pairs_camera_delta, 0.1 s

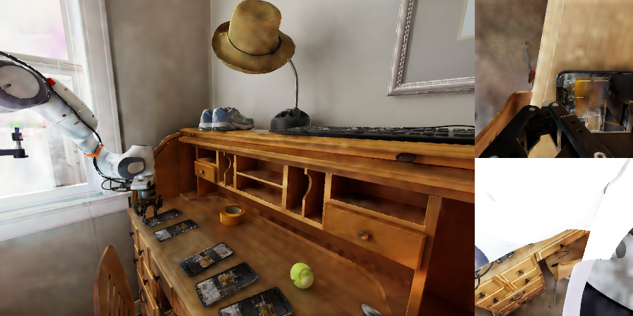R -408 281 905, 0 98 19, 63 -15 76, 46. Camera 638, 0 -98 -19

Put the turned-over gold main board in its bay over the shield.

position x=-2 y=-1 z=-2 rotation rx=+0.1 ry=+0.1 rz=+0.1 grip=-40
